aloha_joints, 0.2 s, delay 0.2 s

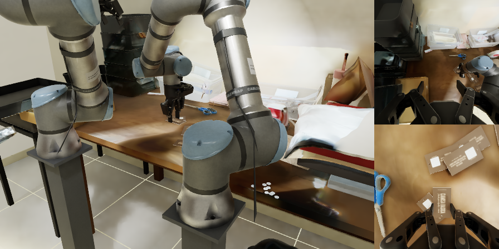R joints -35 -122 -99 -49 89 152, 469 126 12, 2 -1 -100, -99 11 -2, 48. L joints -45 -54 -111 -85 70 42, 378 360 419, 47 -2 -88, -3 -100 0, 88. Camera -543 -601 520, 77 50 -40, 54 -84 0
[-0.792, -0.943, -1.933, -1.489, 1.226, 0.734, 1.00, -0.605, -2.129, -1.727, -0.853, 1.545, 2.644, 0.55]

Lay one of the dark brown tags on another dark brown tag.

[-0.792, -0.943, -1.933, -1.489, 1.226, 0.734, 1.00, -0.615, -2.096, -1.696, -0.920, 1.565, 2.635, 0.44]
